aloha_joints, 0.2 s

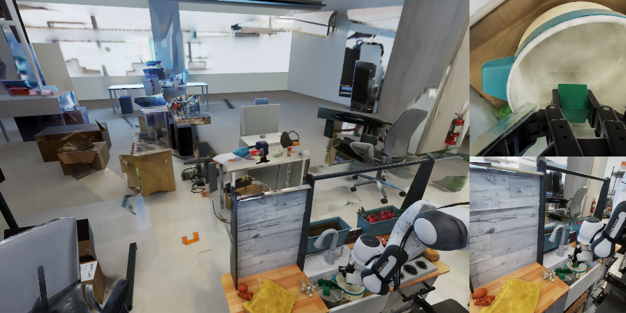R joints -9 75 -3 -91 -32 177 53, 621 -90 -54, 19 -10 -98, 49 87 0, 30. Camera 4 646 972, 89 -21 -41, -23 -97 0
[-0.150, 1.308, -0.058, -1.590, -0.567, 3.091, 0.923, 0.33]

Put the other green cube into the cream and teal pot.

[-0.150, 1.308, -0.058, -1.590, -0.567, 3.092, 0.920, 0.05]
